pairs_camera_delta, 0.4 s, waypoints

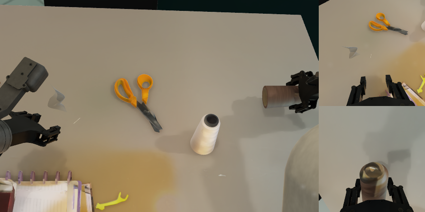R 327 -25 1031, -30 21 93, 6 98 -21, 51. L -219 36 809, 29 -8 95, 86 47 -22, 41. Camera 854, 11 -57 -81

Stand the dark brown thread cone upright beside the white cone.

R: position x=-18 y=+16 z=-28 rotation rx=+15.9 ry=+5.2 rz=-20.7 grip=-12 | L: position x=+0 y=+0 z=+0 grip=+1
